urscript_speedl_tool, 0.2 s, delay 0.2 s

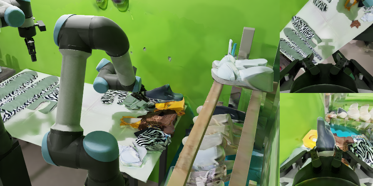R 38 802 1296, 79 61 -7, -8 -1 -100, 59. L -516 566 1281, 0 100 0, 44 0 -90, 85. Camera 937, 0 52 86, 100 0 0

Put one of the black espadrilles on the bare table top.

speedl(in_tool([-0.219, -0.048, -0.204, 0.53, 0.00, -0.39]), a=5) # right
rq_move(199) # right
speedl(in_tool([0.000, 0.000, 0.000, 0.00, 0.00, 0.00]), a=5) # left
rq_move(0) # left
